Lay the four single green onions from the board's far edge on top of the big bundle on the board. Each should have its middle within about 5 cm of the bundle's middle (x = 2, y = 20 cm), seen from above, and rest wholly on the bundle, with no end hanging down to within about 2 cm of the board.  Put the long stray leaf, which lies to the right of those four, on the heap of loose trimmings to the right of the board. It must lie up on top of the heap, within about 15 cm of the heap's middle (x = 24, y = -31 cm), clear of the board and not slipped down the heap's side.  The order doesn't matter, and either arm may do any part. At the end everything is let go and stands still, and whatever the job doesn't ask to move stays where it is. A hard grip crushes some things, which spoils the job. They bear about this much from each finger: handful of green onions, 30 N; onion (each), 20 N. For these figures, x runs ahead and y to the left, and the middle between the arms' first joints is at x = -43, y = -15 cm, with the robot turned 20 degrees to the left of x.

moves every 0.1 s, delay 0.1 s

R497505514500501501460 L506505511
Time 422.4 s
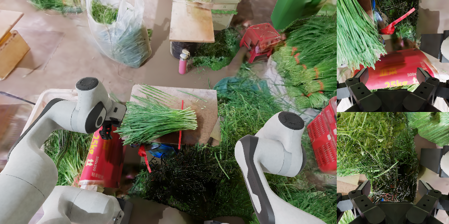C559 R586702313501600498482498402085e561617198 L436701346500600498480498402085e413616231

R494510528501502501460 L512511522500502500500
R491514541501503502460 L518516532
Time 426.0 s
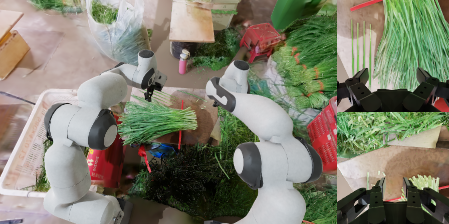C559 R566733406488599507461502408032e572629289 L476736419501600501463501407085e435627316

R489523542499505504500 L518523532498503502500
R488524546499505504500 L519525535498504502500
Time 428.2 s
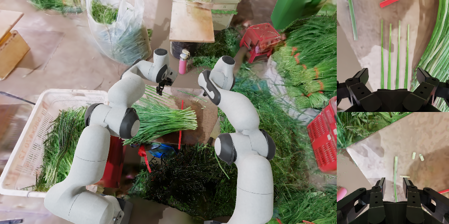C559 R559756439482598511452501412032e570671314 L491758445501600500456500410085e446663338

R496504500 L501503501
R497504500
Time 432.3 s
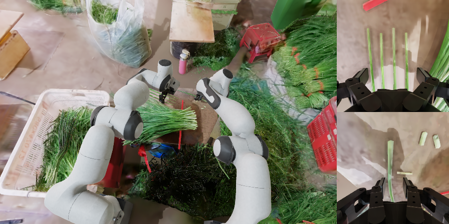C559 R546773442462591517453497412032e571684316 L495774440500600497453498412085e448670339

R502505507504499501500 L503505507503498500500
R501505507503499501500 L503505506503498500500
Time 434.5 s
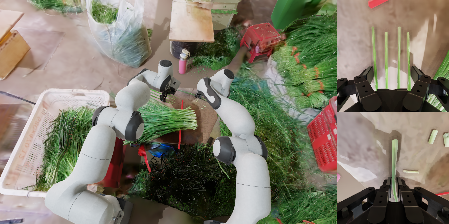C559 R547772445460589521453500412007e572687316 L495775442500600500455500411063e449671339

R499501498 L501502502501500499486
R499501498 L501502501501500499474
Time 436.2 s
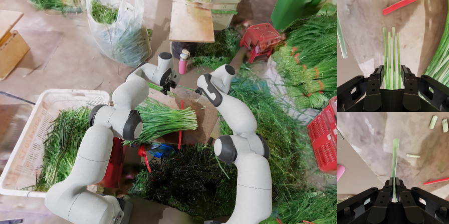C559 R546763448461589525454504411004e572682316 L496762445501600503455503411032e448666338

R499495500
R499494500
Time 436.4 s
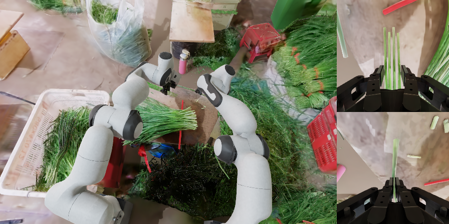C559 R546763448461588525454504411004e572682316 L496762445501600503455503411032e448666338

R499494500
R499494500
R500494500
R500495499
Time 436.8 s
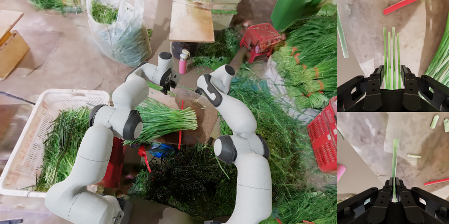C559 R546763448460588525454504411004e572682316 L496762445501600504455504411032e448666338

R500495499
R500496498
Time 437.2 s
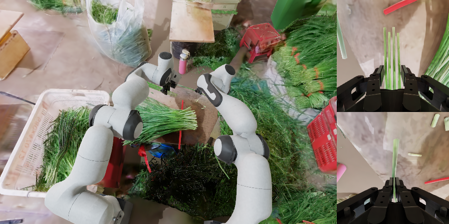C559 R546762449460588525454505411004e572682316 L496762445501600504455504411032e448666338

R500500497
R500501497
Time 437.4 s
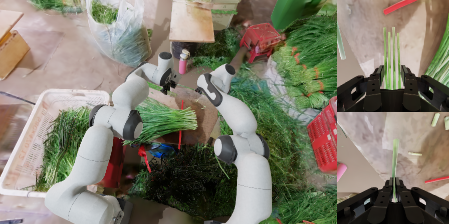C559 R546761449460588526454505411004e572682316 L496762445501600504455504411032e448666338

R500501497
R500501497
R501500497
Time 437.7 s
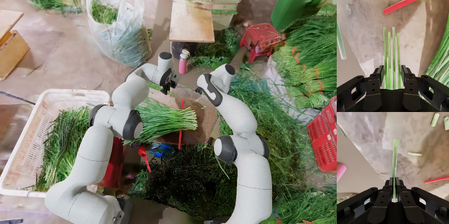C559 R546762449460588525454505411004e572682316 L496762445501600504455504411032e448666338

R501500498
hold
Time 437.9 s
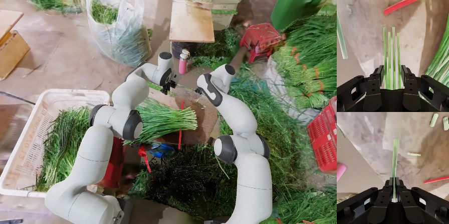C559 R545762448460588525454504411004e572682316 L496761446501600504455504411032e448665338

hold
hold
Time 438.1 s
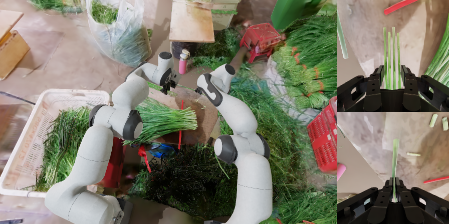C559 R546762448460588525454504411004e572681315 L496761446501600504455504411032e448665338

hold
hold
hold
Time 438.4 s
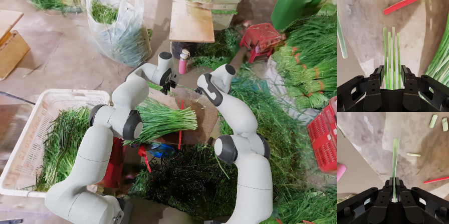C559 R546762448460588525454504411004e572681315 L496761445501600504455504411032e448665338

hold
hold
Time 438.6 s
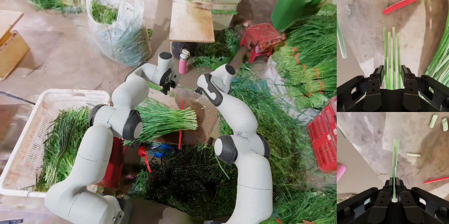C559 R546762448460588525454504411004e572681315 L496761445501600504455504411032e448665338

hold
R508491492 L501493496500499500500
R517481484499500499496 L502486492499497500500
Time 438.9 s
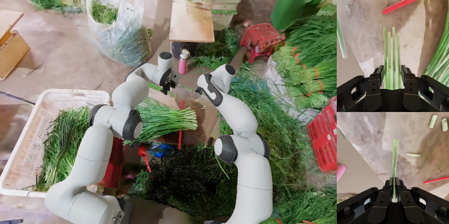C559 R546762448460588524454504411004e572681315 L496761445501600504455503411032e448665338

R525473476 L502479489499496500500
R523474479 L502480489499496500500
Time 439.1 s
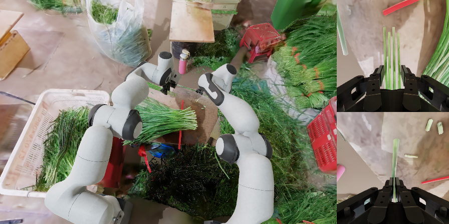C559 R549759446460589523454503411004e574675314 L496759444501600504456504410032e448663337

R525480473 L502480486499496500500
R526487468 L501480483498496500500
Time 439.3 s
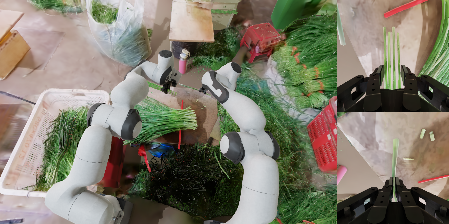C559 R553754443461589523454502411004e577668313 L497756443501600504458504409032e448660336

R528493463501500498496 L501480481498496500500
R523496468 L501484483498496500500
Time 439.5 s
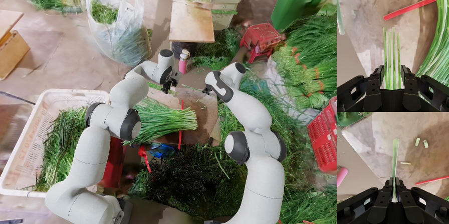C559 R557753440461589523454502411004e578663311 L497754442500600504459504409032e448657335

R523497468 L502486480498496500500
R524496467 L502487477498496500500
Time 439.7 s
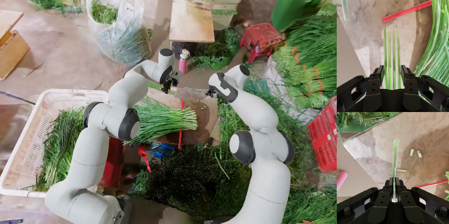C559 R562753435462590522454502411004e581658309 L497751440500600504461504408032e448654333

R527497466501500499496 L503488474498495500500
R522497472 L503490478499496499500
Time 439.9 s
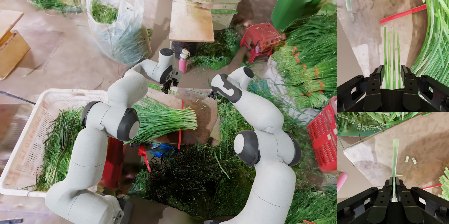C559 R567753429462590521454501411004e583652306 L497749436499600503463502407032e447651331

R524496472 L504492477499496499500
R524496472 L504493476499496499500
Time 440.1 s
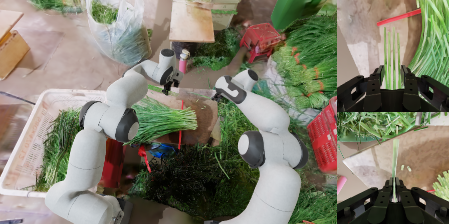C559 R570753425462590520454501411004e585650304 L498747434499600503465502406032e447648330

R527496470503500498496 L504495473499495499500
R522496475503501498496 L504496477499496498500
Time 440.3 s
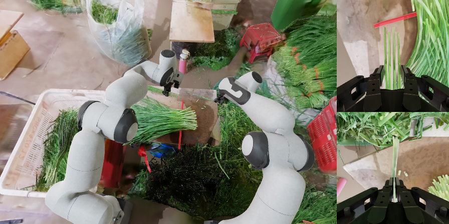C559 R575753419462590520455500411004e587645301 L498746430499600502467501406032e447645328

R524496475503501498496 L505496476499496498500
R524496474503500498496 L505497476500495498500
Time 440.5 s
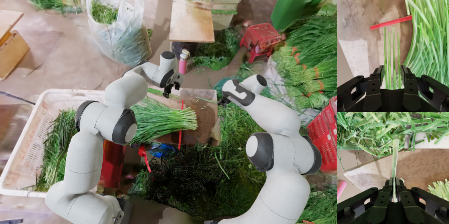C559 R580753415463591520454500411004e589642298 L499746427499600501469501405032e447642326

R527496472503500498496 L505497474500495499500
R523496478503500499496 L505498477500496499500
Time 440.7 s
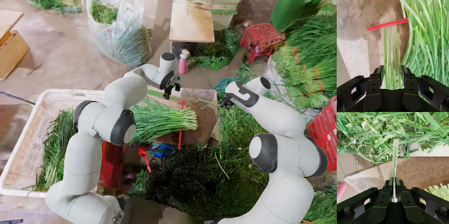C559 R584753410463591519454500411004e590640295 L499746423499600502471501404032e447640324

R524495477503500499496 L505498476499496499500
R526495477503500498496 L506498476500496498500
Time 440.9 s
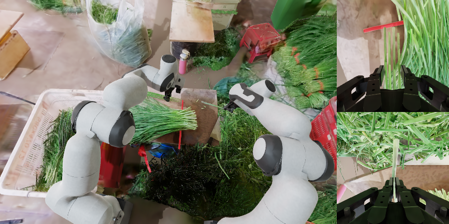C559 R587753407463591519454500411004e591638293 L499746421499600501472501404032e447638323

R528495474503500498496 L506498475500495498500
R523496480503501498496 L505498479500496498500
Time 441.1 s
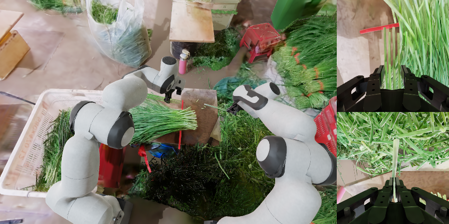C559 R592753402463591519455500411004e592636291 L500746417499600501474501403032e447636321

R524496480503501498496 L506498478499496499500
R526496479503500498496 L506499477499496498500
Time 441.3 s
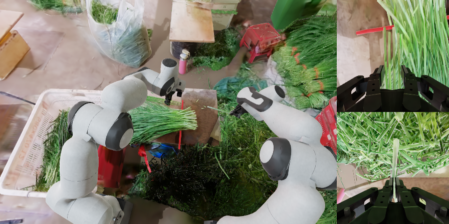C559 R596753398463591519454500411004e593634289 L500746414499600501476501403032e446634319

R529496476503500497496 L507500475500495498500
R525496482503500497497 L507500479500496498500
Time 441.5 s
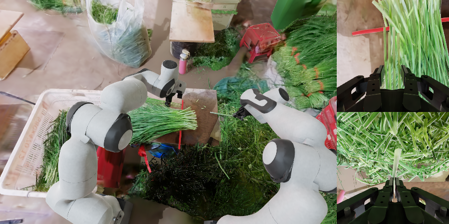C559 R601753392464591518454500411004e595632286 L500746410499600500479500402032e446632317

R526495480503500497497 L507501478500496499500
R528496479503500497497 L507501478500496499500
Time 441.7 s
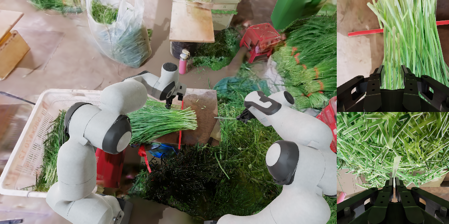C559 R605753388464592518454500411004e595630283 L501747406499600500481500402032e446631315

R531496476503500497497 L508502476500495498500
R528497481502500497497 L507502481500496498500
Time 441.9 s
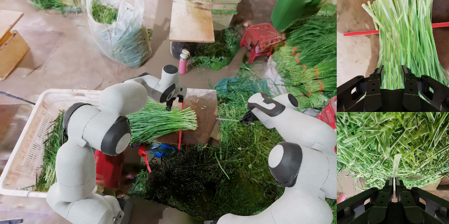C559 R608753385464592518454500411004e596629282 L501747404499600500482500402032e446630314

R530500480502500497497 L507504481500496498500
R530502479502500497497 L507507481500496498500
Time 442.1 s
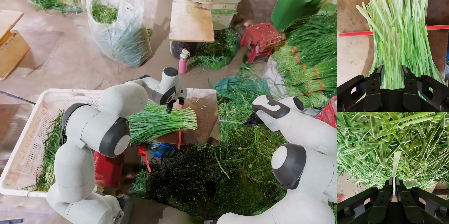C559 R612753381465592518454500411004e597628280 L501748401499600500484500401032e446628312

R531504477 L507509481500496499500
R526504482 L507508484500496499500
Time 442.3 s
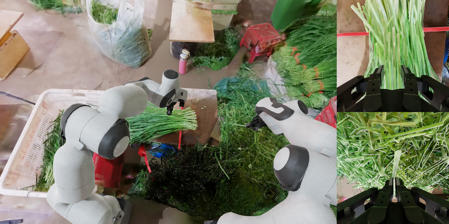C559 R618754375466592518454500411004e598627278 L502750397499600500487500401032e446627311

R523507486 L508508486500497499500
R519510491 L507507489500497498500
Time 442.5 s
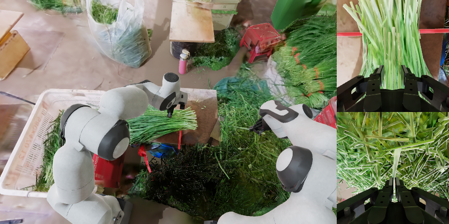C559 R621755372466592518454500411004e598626276 L502751395498600499488499401032e446627311

R516511495502500497497 L507506492500497498500
R515511498502500497497 L507505494
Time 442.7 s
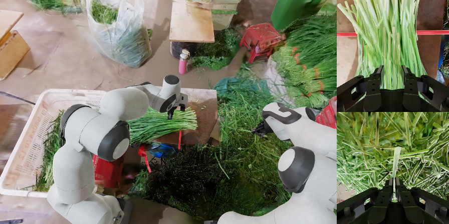C559 R623756369465592518454500411004e599626276 L502752393499600499490499401032e446627310

R514510501502500497497 L507503495
R513509504502500497497 L508502496
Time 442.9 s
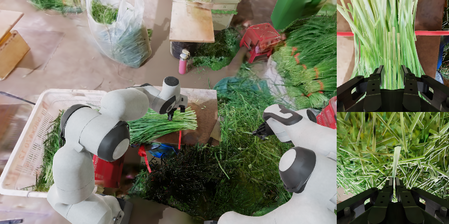C559 R624758367466592518454500411004e600626275 L502754391499600499491499400032e447627310

R513509506503500497497 L508501497500498498500
R513509507503499497497 L508501498
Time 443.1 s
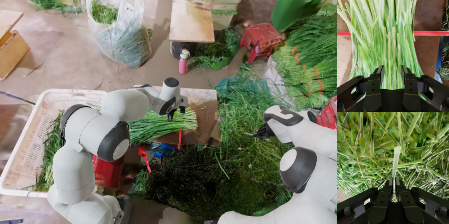C559 R625759365466592517454499411004e600626275 L502754390499600499491499400032e447627310

R512510507503499497497 L508501498
R512511507503500497497 L508502498
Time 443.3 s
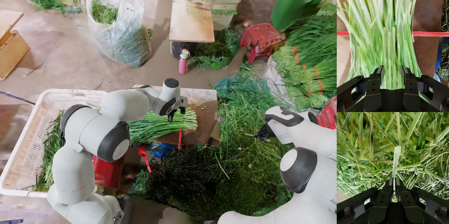C559 R626759364466592517454500411004e600626275 L502755390499600499492499400032e447627310

R511510509503500498497 L508501499
R510509511502500498497 L508500500
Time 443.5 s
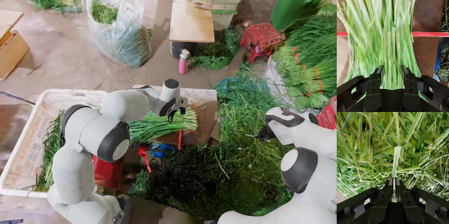C559 R627760363466593517454500411004e601626275 L502755389499600499492499400032e447627310

R509507513502500498497 L508499502
R508506514503500498497 L508498502
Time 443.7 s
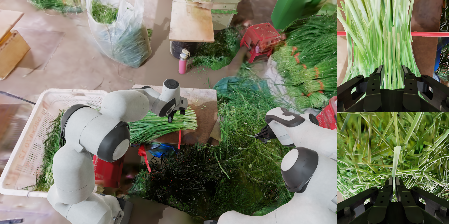C559 R627760363466592517454500411004e601626275 L502756389499600499493499400032e447627310

R508506514503500498497 L507498502
R508506514503500498497 L505498503
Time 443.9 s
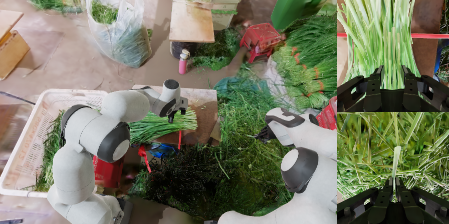C559 R627760363466592517454500411004e601626275 L503755389500600499493499400032e447627309

R508505513502500498497 L503499503
R506504512 L502500503
